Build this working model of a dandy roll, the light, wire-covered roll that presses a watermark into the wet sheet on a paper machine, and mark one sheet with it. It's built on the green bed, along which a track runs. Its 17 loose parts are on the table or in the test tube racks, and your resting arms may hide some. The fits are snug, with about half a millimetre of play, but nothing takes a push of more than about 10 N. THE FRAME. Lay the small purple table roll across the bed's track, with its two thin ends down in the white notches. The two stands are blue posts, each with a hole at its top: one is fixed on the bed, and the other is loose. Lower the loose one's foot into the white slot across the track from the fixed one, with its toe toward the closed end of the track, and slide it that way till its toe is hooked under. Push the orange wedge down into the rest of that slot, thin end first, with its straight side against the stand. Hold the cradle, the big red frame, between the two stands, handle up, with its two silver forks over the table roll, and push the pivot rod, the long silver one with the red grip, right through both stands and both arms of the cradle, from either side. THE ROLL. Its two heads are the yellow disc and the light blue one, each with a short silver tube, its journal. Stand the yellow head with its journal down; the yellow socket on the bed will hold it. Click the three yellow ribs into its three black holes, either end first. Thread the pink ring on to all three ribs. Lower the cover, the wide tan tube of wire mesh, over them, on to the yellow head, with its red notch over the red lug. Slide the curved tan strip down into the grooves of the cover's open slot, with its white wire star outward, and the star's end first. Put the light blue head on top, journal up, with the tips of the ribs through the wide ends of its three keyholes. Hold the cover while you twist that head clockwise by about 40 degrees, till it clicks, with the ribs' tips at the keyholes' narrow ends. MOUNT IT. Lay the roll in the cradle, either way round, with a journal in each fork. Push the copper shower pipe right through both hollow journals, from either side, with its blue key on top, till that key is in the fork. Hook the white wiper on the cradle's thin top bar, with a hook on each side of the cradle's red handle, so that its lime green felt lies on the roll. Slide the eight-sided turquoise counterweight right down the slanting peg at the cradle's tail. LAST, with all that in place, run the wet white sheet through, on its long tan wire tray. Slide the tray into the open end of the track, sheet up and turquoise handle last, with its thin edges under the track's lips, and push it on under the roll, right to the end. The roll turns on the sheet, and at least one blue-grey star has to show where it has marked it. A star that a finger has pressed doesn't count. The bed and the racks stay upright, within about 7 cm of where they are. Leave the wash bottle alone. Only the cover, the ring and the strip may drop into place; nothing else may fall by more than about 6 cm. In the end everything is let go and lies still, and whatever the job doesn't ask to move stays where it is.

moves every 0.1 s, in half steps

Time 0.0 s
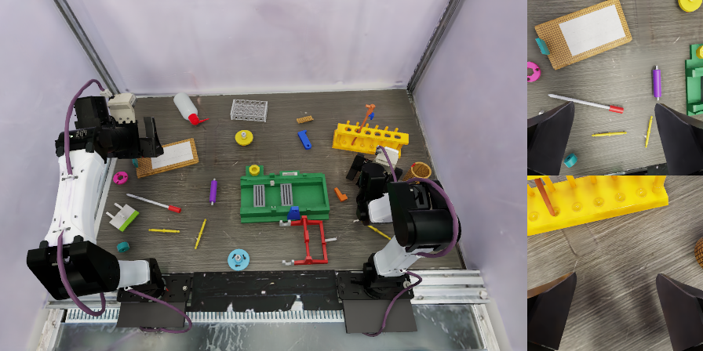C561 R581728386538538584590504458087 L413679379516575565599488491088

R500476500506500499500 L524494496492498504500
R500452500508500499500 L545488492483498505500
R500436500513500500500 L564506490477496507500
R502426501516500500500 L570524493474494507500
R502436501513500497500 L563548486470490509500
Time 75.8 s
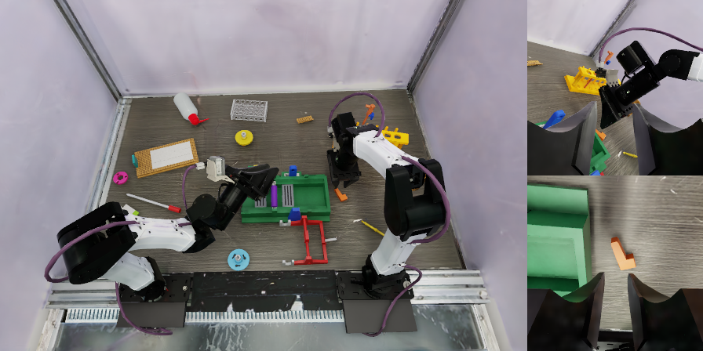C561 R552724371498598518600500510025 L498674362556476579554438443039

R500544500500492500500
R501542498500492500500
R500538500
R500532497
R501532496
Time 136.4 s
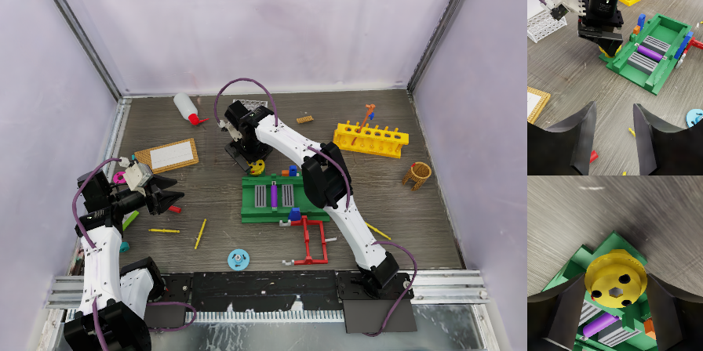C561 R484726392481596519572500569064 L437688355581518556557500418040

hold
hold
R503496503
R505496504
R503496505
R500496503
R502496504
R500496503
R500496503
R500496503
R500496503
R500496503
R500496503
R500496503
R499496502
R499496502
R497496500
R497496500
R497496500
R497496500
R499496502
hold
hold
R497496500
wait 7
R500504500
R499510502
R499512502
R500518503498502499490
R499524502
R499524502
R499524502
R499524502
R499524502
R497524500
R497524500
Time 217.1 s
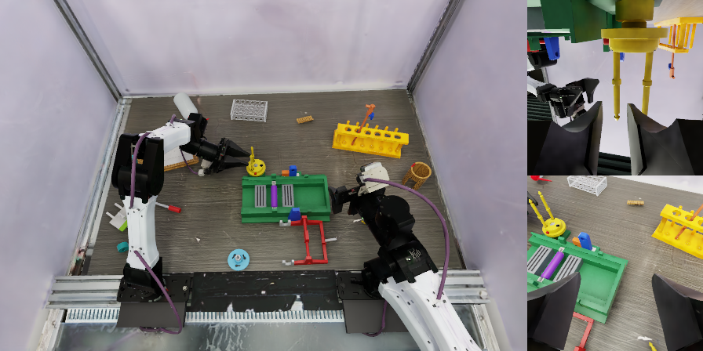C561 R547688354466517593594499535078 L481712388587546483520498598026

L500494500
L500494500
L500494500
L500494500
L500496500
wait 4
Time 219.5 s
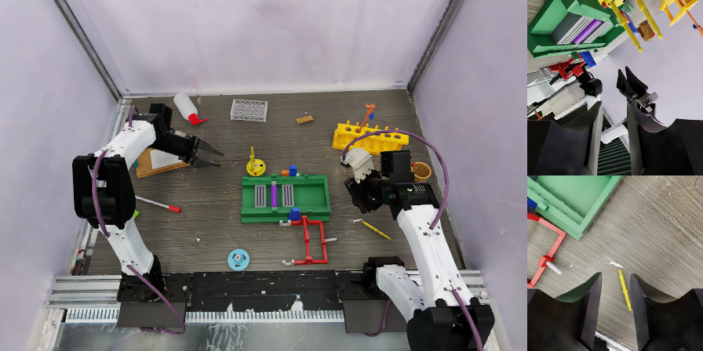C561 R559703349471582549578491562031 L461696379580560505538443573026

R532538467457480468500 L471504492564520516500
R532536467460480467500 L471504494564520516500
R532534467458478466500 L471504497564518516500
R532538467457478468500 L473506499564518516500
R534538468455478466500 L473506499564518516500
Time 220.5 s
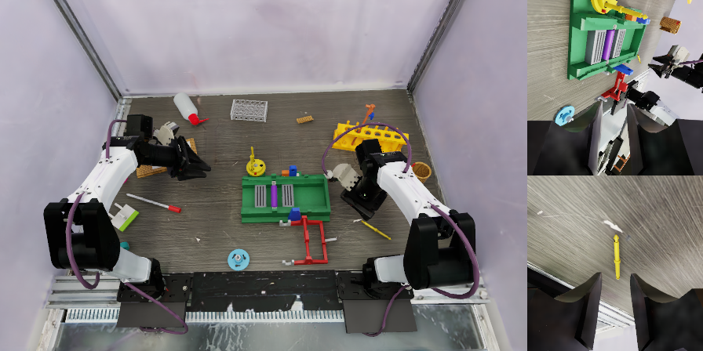C561 R569720345497600505563498577031 L453693369574561528558420519026

R510520478486492491500 L473500504569518517500
R506510477489494494500 L474498507569520517500
R505506475490494497500 L475500508567520519500
R503506474488496496500 L475498508566520517500
R504506473487496497500 L477498507566520517500
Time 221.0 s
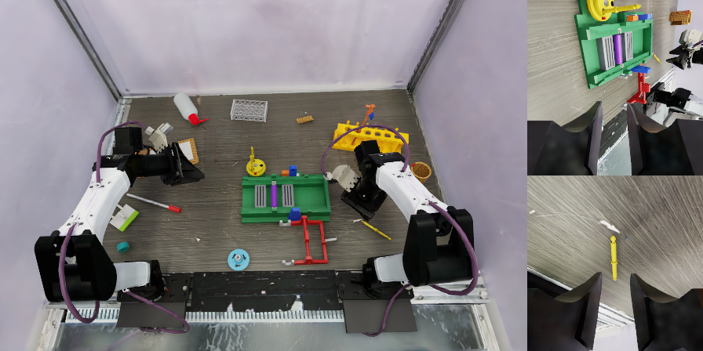C561 R570721345499600505562497578031 L449692365573555541564424488026

R503506474488496498500 L476496504566520517500
R503504477488498498500 L478492505567520516500
R501502483491498498500 L481490505567522516500
R500500490 L482488503565524514500
L483486502565524514500
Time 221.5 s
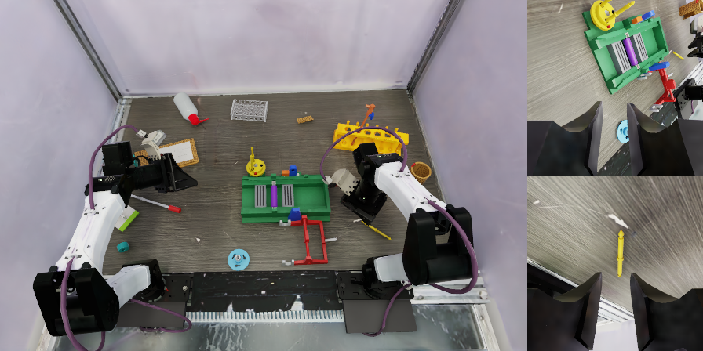C561 R570722342500600500561500579031 L444692361572547551569439460026

L484486500565524514500
L484486497565524514500
L484484497567526516500
L484484497567526516500
L485484496565526514500
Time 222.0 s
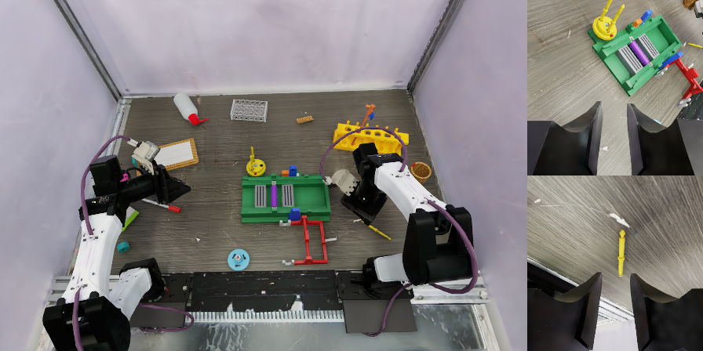C561 R570721342500600500561501579031 L441690357573535558568461438026

L493488502551522510500
L494488501548520511500
L496488502544520510500
L490490500544518510500
L490488500544518510500
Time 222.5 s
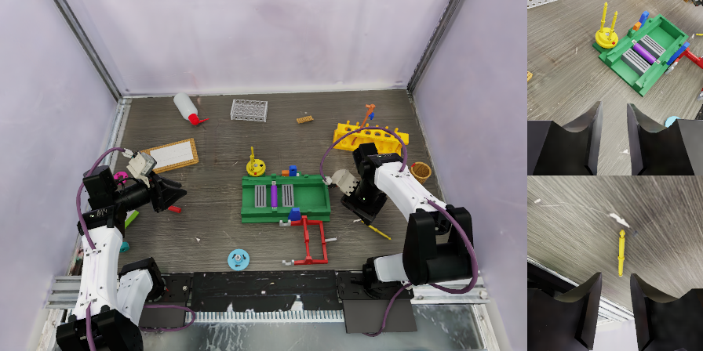C561 R570721342500600500561501579031 L439689355576526560565481426026

L491490498542518511500
L493492497542520511500
L496492499535518508500
L500496500525514505500
L504502501514512501500
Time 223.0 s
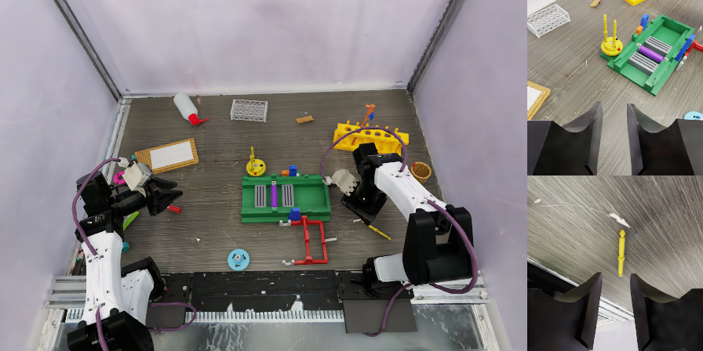C561 R570721342500600500561501579031 L437687354578519559561498421026

L503502503507508501500
L501500506507506501500
L499502507506506499500
L499502507503504500500
L499502507
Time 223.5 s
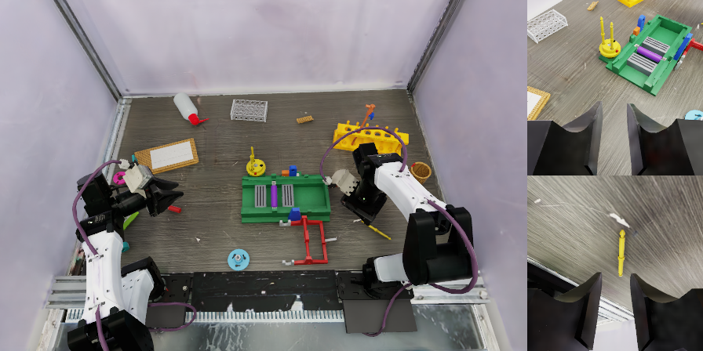C561 R570721342500600500561501579031 L438687354580518557558500419026

L499500504
hold
hold
hold
R502514504
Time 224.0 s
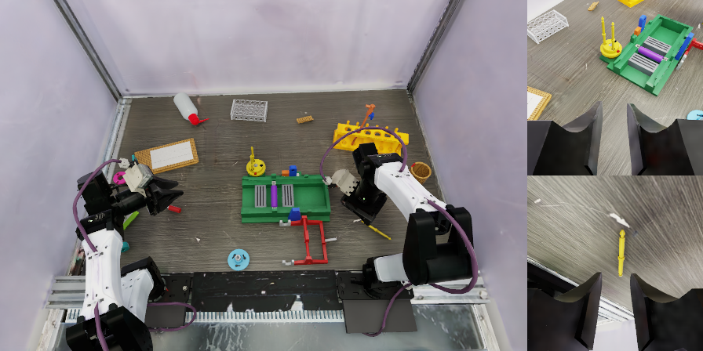C561 R570721342500600500561501579031 L437687354580518557558501419026

R505530507502500501500
R507544508
R508554506
R507544503
R506538505
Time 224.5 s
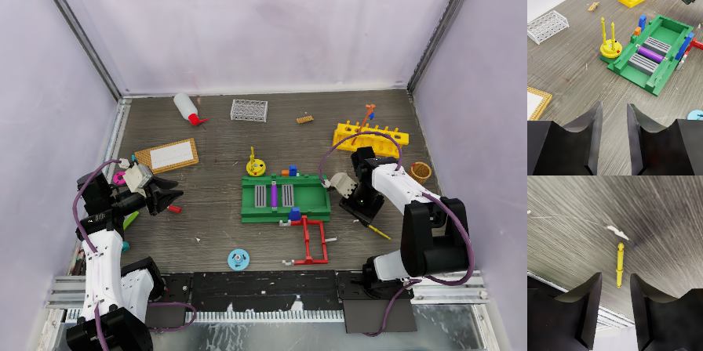C561 R570727343500600499560501580031 L437687354580518557558502419026

R505534504
R504536501
R504536498
R504532498
R506530499
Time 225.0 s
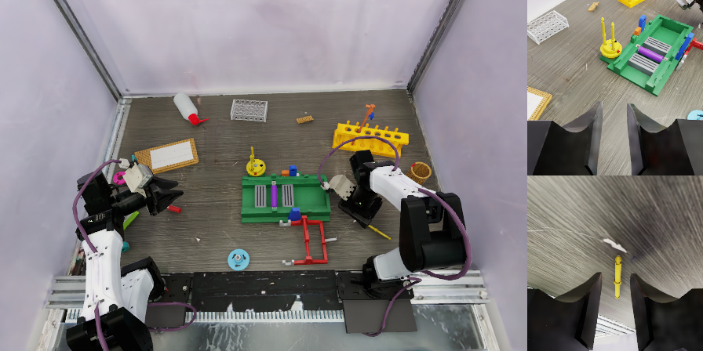C561 R570732343500600500560500580031 L437687354580518557558502419026

R505528497
R505530497
R507524495
R507518495
R505514494
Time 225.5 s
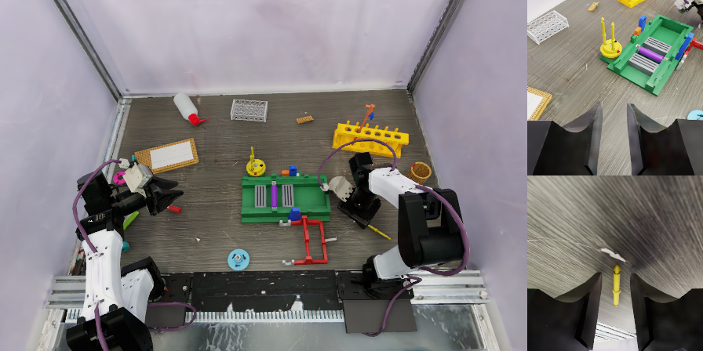C561 R570735344499600501560500580031 L437687354580518557558502419026

R505512494
R505512491
R505508491
R504506495
hold
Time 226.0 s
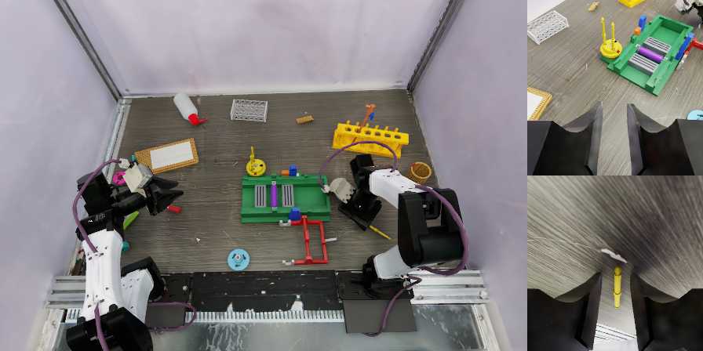C561 R571736343500600500560500580031 L437687354580518557558502419026

hold
hold
R498500499502502501469
R498500499502502501469
R498498499502502501480
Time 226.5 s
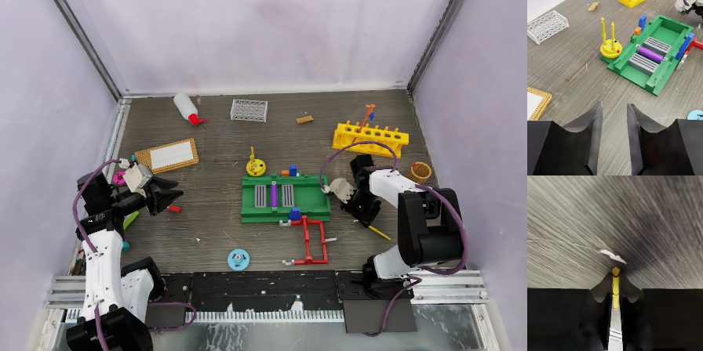C561 R571736343500600500560500580006 L437687354580518557558502419026

R498498499502502501494
R498498499502502501494
R498498499502502501494
hold
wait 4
R499476502507504501494
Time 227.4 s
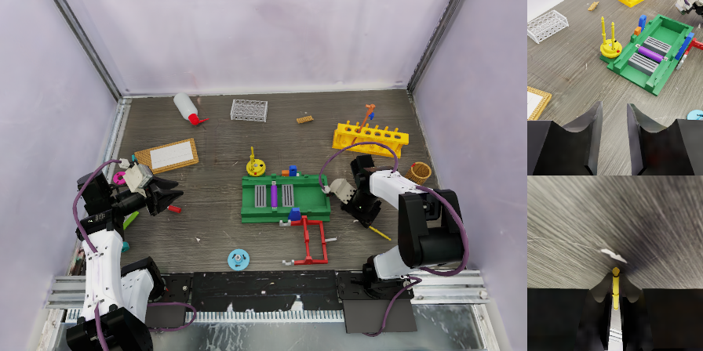C561 R571736343499600501561500580006 L437687354580518558558501419026

R499452502516510503494
R484416510518508509494
R470392514517504517494
R446390528514496527494
R429394540515490535494
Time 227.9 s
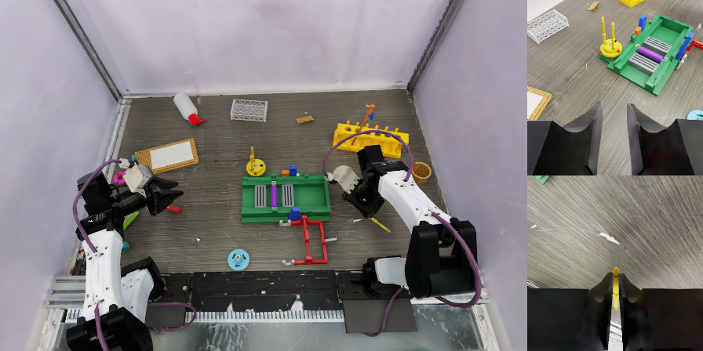C561 R567721347491598515564494577006 L437687354580518558558501419026

R415412542514486543494
R406422540515484545494
R404432543518484548494
R404434546521484548494
R423446541518486538494
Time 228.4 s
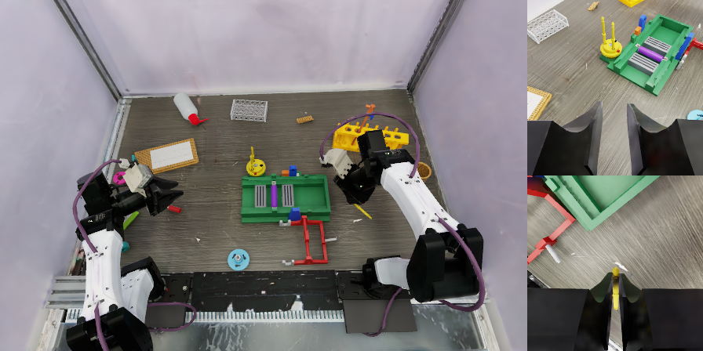C561 R554710353466592521559503581006 L437687354580518558558501419026

R420444551523486539494
R415440557527486540494
R426446553525488536494
R421442559528488538494
R414440564530486542494
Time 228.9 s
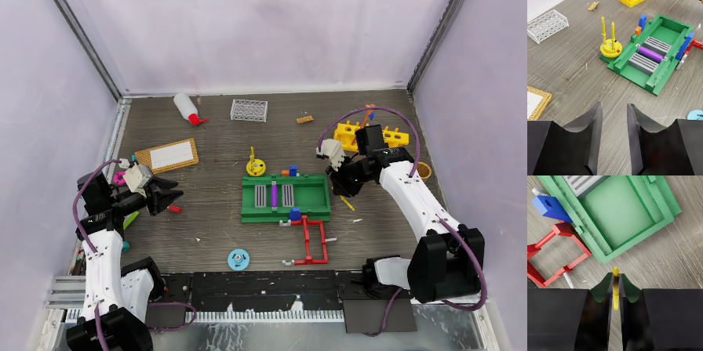C561 R543705358448582526554507584006 L437687354580518558558501419026

R427444559528488535494
R418444563528486538494
R413444563528486541494
R425452555525488536494
R418454557525486539494
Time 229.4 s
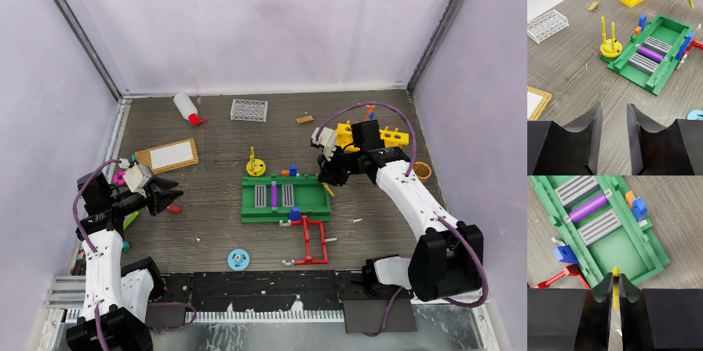C561 R532699366432566533549506587006 L437687354580518558558501419026

R415456557527484543494
R427470546521486535494
R421470547523484539494
R414464552526484541494
R402460560531482548494
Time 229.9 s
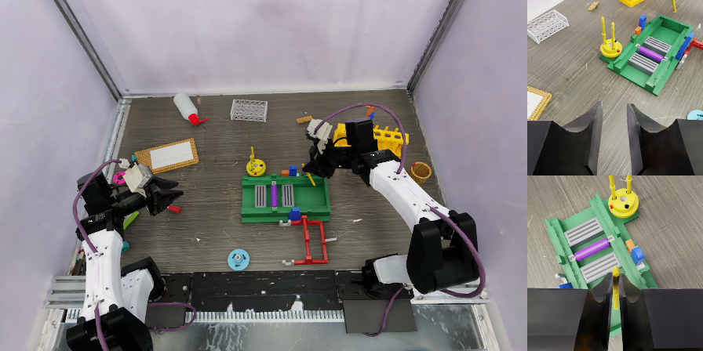C561 R521696373419548534543507590006 L437687354580518558558501419026

R396460562532482552494
R396458565536482555494
R396454565538482554494
R397456563540482556494
R405456557541484551494
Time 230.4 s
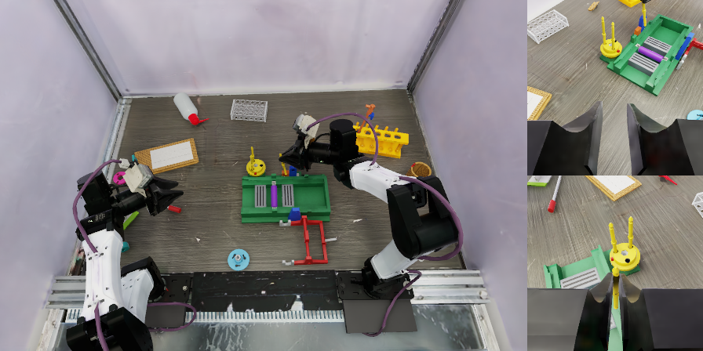C561 R504698383407521532534508594006 L437687354580518558558501419026

R425458542537488543494
R441462532535490536494
R453466523532492531494
R459480518528494525494
R463488514522494520494
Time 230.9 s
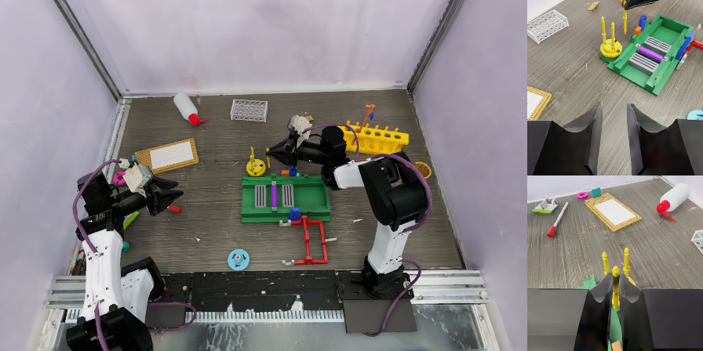C561 R496699388404502529529504596006 L437687354580518558558501419026

R471482510520496516494
R478480508518498512494
R482484509517498511494
R484492507514498509494
R482502506512498507494
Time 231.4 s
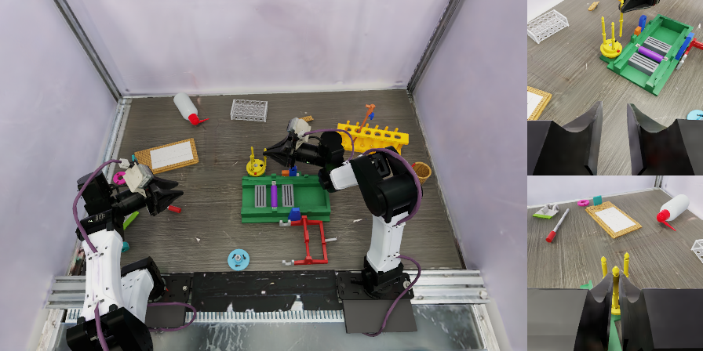C561 R494700389404496527527501596006 L437687354580518558558501419026

R484506507511500506494
R485498506511500506494
R485494506511500506494
R486490504509500505494
R486490504509500505494
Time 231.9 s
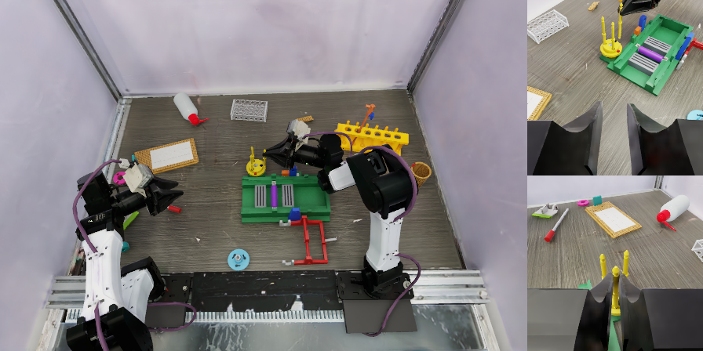C561 R494702389404495527527500596006 L437687354580518558558501419026

R486492504507500503494
R486492504507500503494
R489492504507500503494
R492492507506502502494
R498488509506502502494
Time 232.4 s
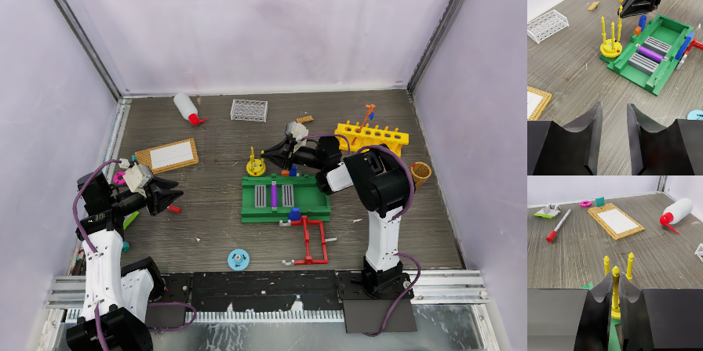C561 R492702388403494525525499597006 L437687354580518558558501419026

R500488510
R500492510
R501498506
R502502504
R502504501
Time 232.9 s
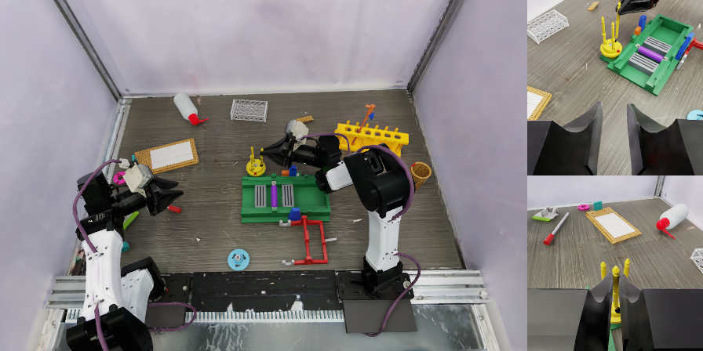C561 R492700390404492526526497596006 L437687354580518558558501419026

R502504501
R500504500
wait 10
R499506502
R499510504
R499508504
R499502504
